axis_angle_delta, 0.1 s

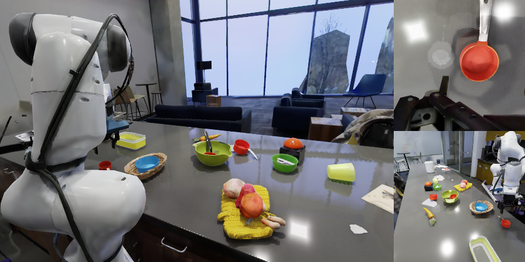R 232 589 122, -6 21 -98, -99 -10 4, 84. Camera -37 -377 504, 65 69 -33, 71 -70 -6

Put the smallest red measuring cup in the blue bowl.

position: -0.5 0.4 -0.8; rotation: 0.31 -0.95 0.00 2.2; gripper: 8.4
